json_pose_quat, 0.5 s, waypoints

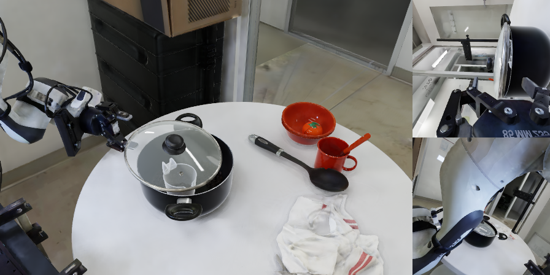R 534 151 135, 24 -97 8, 2 -8 -100, 88. Camera 105 -497 737, 57 52 -63, 67 -74 0
{"arm": {"position": [0.534, 0.151, 0.135], "rotation": [0.088, -0.084, 0.672, -0.730], "gripper": 0.088}}

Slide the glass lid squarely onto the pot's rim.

{"arm": {"position": [0.531, 0.168, 0.194], "rotation": [0.070, -0.110, 0.820, -0.558]}}
